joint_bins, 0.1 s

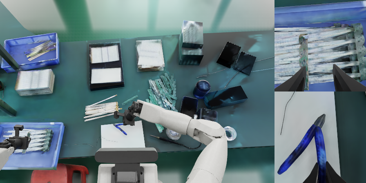R joints -58 -32 89 91 -29 -43 45, 488 49 68, -15 42 -89, 99 2 -16, 10. L joints 33 105 -79 -103 89 15 3, 371 640 132, 48 -2 -88, -7 -100 -1, 40. Camera 32 -32 1368, 47 0 -88, -1 -100 0

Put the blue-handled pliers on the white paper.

130 133 127 127 127 124 125 0 128 128 128 128 128 128 128 114
